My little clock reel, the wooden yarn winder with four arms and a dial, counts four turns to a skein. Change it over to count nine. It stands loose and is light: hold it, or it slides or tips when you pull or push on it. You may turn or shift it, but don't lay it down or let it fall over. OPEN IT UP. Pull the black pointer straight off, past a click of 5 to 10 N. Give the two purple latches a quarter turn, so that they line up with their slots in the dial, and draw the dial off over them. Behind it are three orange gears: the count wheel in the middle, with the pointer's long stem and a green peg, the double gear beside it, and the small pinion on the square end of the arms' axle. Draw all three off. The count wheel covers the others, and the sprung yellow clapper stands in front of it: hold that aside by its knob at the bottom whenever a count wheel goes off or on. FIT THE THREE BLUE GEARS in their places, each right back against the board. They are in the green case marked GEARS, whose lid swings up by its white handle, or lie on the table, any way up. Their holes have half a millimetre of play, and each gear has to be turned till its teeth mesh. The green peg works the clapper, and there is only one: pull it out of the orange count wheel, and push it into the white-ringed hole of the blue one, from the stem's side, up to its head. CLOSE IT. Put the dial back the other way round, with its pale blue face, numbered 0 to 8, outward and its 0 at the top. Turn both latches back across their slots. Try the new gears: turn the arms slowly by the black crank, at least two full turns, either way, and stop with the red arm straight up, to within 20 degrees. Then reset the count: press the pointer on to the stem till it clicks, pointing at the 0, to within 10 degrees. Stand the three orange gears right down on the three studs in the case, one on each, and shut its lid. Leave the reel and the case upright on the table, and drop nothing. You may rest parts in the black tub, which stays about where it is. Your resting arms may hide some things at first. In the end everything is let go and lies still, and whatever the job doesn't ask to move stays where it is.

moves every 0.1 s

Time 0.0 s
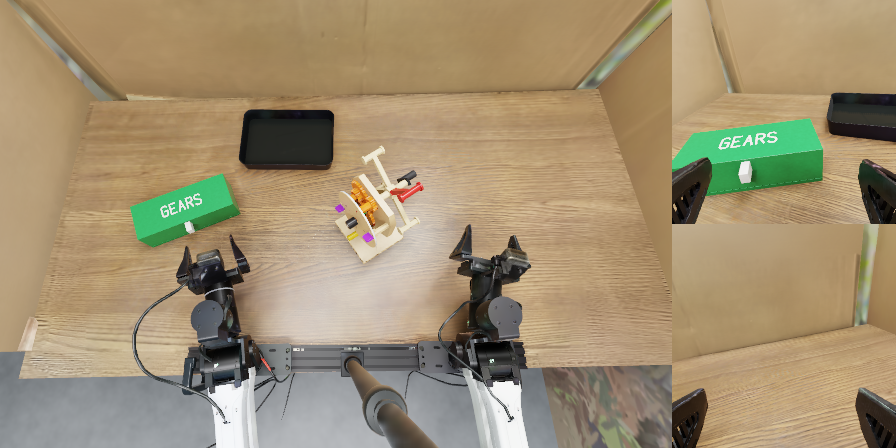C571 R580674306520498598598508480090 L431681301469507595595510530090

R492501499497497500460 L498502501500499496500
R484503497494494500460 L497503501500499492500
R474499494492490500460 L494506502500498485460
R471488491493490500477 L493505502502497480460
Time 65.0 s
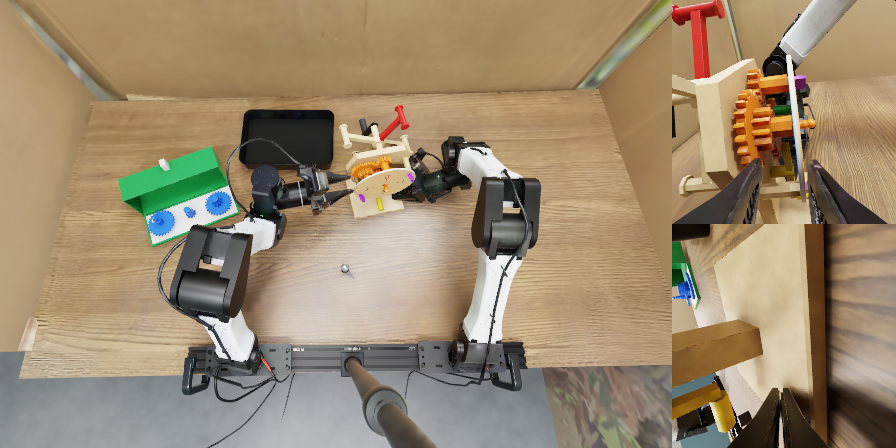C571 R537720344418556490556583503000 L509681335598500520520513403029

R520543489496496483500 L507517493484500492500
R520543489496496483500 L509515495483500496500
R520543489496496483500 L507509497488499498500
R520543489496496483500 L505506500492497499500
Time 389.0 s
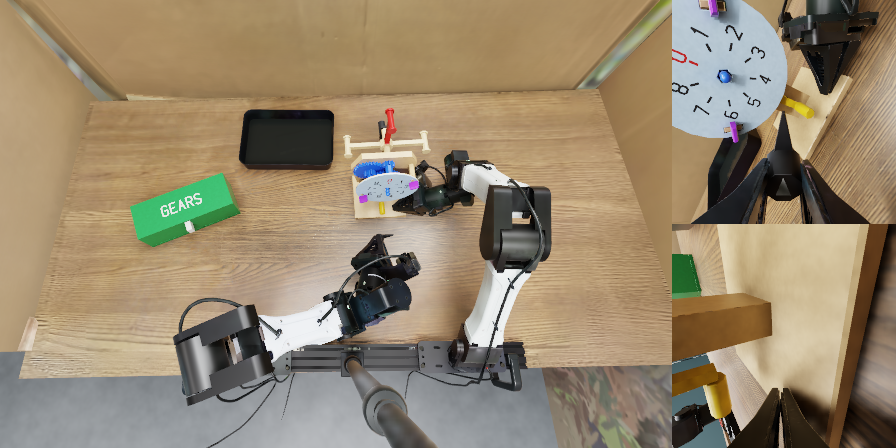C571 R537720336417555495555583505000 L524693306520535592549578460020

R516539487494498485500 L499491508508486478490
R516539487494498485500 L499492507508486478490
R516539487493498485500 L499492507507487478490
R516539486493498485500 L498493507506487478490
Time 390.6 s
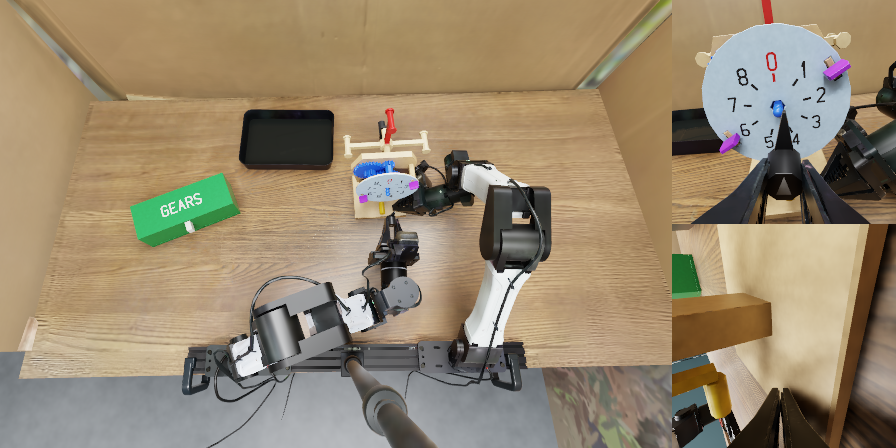C571 R537720336417555495555583505000 L531687316501503600600509499020

R516539487493498485500 L499491515502495490490
R516539487493498485500 L499491516502496492490
R516539487494498485500 L500491516502497493490
R516539487494498485500 L501491515502498493490
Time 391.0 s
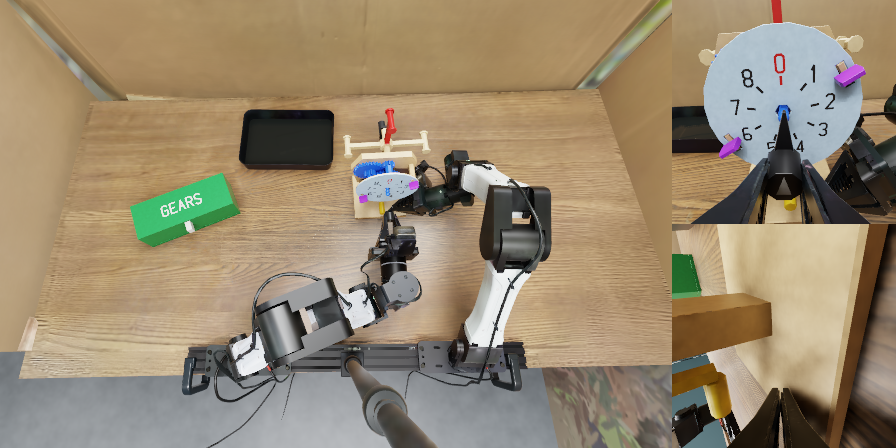C571 R537720336417555495555583505000 L530687319498502600600506502020

R516539487493498485500 L502491512502498493490
R516539486493498485500 L502491509501499494490
R516539487493498485500 L502491508501499495490
R516539487493498485500 L502491508501499495490
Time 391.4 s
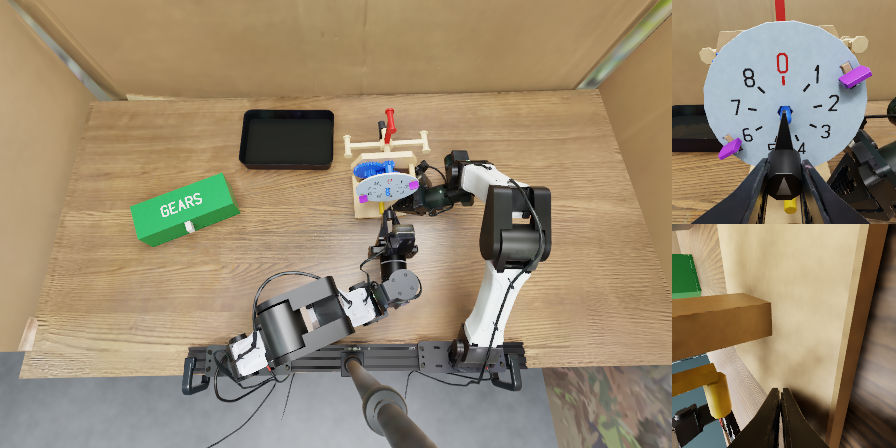C571 R537720336417555495555583505000 L530687319497502600600505503020

R516539487494498485500 L502490508502499495490
R516539487494498485500 L502490508502499495490
R516539487493498485500 L502492506501499496490
R516539486493498485500 L502496503
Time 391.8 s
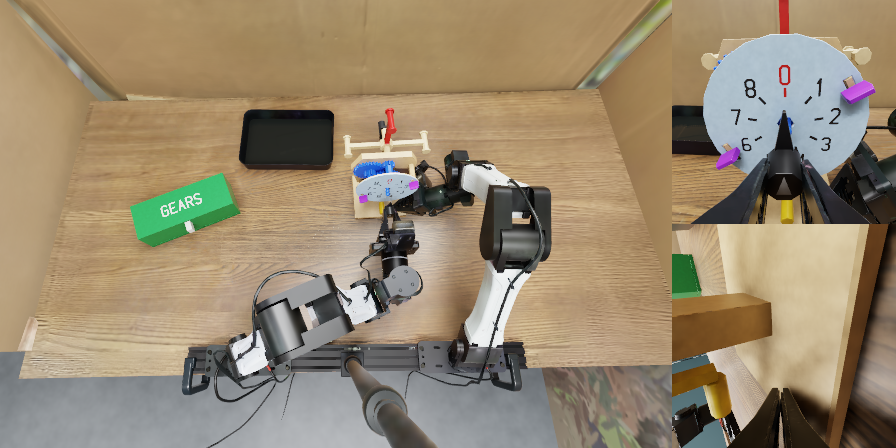C571 R537720336417555495555583505000 L530685321496501600600501504020

R516539487493498485500 L502498501
R516539487493498485500
R516539487493498485500
R516539487494498485500
R516539487494498485500
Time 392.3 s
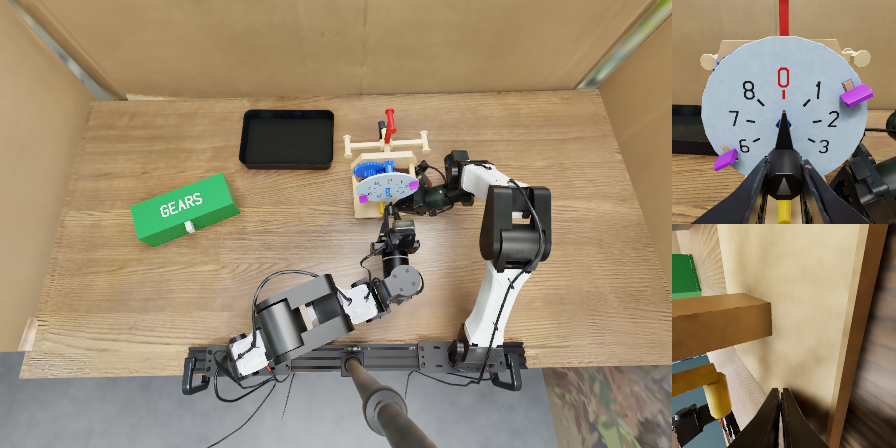C571 R537720336417555495555583505000 L531685321496501600600500504020

R517543485493498483500 L500500504
R519546483493497482500 L499500507
R520547482492497481500 L499500509
R520547483492497481500 L500501508
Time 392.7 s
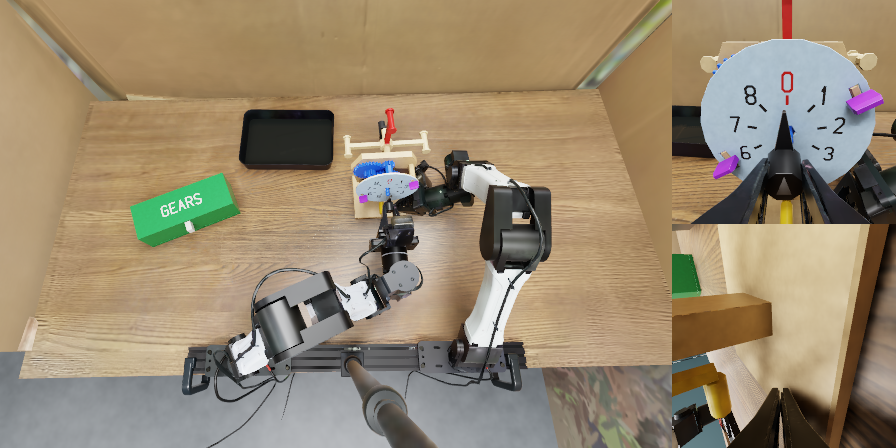C571 R537720336417555495555583505000 L530684323495501600600500505020

R520547483492497481500 L501501508
R520547483493497481500 L502502505
R520547483493497481500 L502503505
R520547483492497481500 L502504505
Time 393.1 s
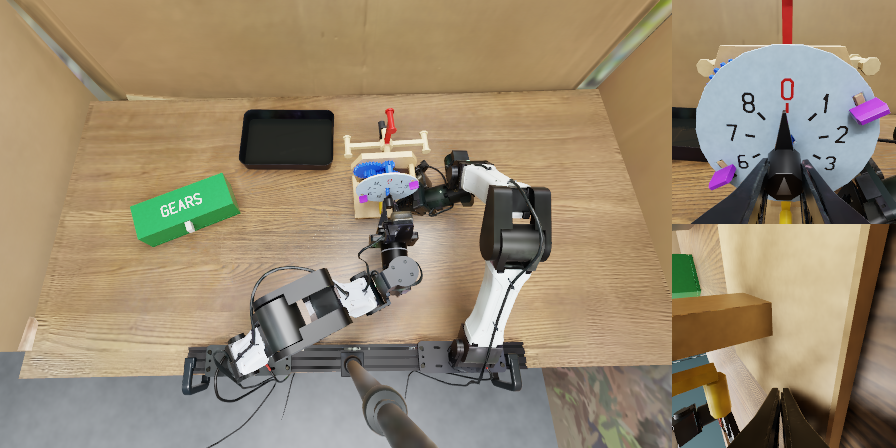C571 R537720336417555495555583505000 L530684325495501600600499505020

R520547483492497481500 L502504504
R520547483492497481500 L501505502
R520547483492497481500 L502504500
R520547483492497481500 L502505500
R520547483493497481500 L501505500
